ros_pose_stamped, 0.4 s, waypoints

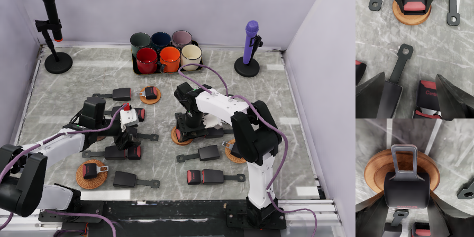R 298 -54 27, -2 -1 -100, -96 -27 2, 51. L 259 112 97, 24 -87 -43, -96 -26 0, 69. Camera -165 12 963, 49 -4 -87, 2 -100 6
right_pose: {position: {x: 0.2975, y: -0.0538, z: 0.0267}, orientation: {x: 0.795, y: -0.606, z: -0.005, w: 0.011}}
right_gripper: {position: 0.0511}
left_pose: {position: {x: 0.2589, y: 0.1119, z: 0.0969}, orientation: {x: 0.673, y: -0.515, z: 0.424, w: 0.321}}
left_gripper: {position: 0.0685}

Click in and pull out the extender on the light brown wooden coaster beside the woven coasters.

right_pose: {position: {x: 0.3007, y: -0.0491, z: 0.0276}, orientation: {x: 0.795, y: -0.607, z: -0.003, w: 0.000}}
right_gripper: {position: 0.0737}
left_pose: {position: {x: 0.2590, y: 0.1118, z: 0.0971}, orientation: {x: 0.672, y: -0.515, z: 0.424, w: 0.321}}
left_gripper: {position: 0.0688}
